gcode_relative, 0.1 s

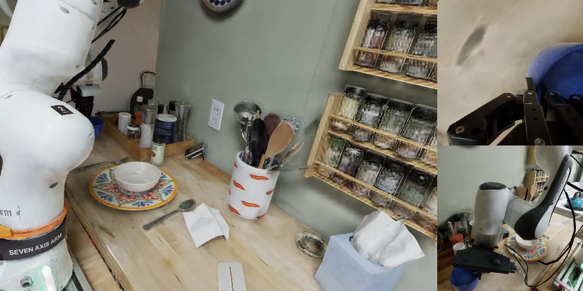R 274 525 81, 9 17 -98, 67 72 18, 7. Camera -86 -514 513, 68 63 -38, 72 -67 18

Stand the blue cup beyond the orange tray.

G91 G1 X3.0 Y-26.9 Z7.2 A0.2 B0.0 C0.0 S0.1
